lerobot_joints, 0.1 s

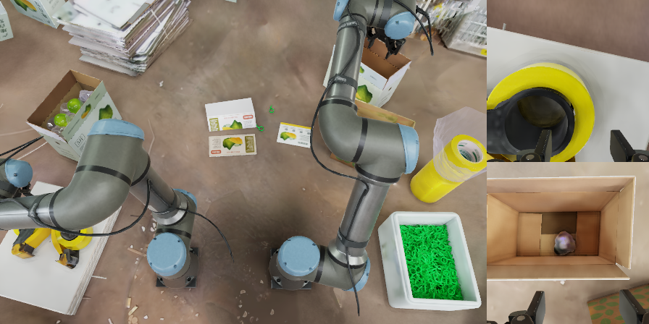R joints -103 -125 -44 -94 86 31, 709 -517 352, 11 -11 -99, -70 -71 0, 70. L joints -5 -100 -105 -66 91 -5, 176 710 162, 0 0 -100, 100 -1 0, 54. Camera -231 -43 1269, 46 1 -89, 1 -100 -1
{"right_j1.pos": -102.6, "right_j2.pos": -125.0, "right_j3.pos": -44.1, "right_j4.pos": -94.0, "right_j5.pos": 86.2, "right_j6.pos": 31.4, "right_grip.pos": 80, "left_j1.pos": -5.2, "left_j2.pos": -100.1, "left_j3.pos": -105.4, "left_j4.pos": -65.9, "left_j5.pos": 90.7, "left_j6.pos": -4.5, "left_grip.pos": 62}

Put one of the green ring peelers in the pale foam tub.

{"right_j1.pos": -100.5, "right_j2.pos": -125.1, "right_j3.pos": -47.3, "right_j4.pos": -91.2, "right_j5.pos": 86.5, "right_j6.pos": 31.5, "right_grip.pos": 80, "left_j1.pos": -5.2, "left_j2.pos": -100.1, "left_j3.pos": -105.4, "left_j4.pos": -65.9, "left_j5.pos": 90.7, "left_j6.pos": -4.5, "left_grip.pos": 61}
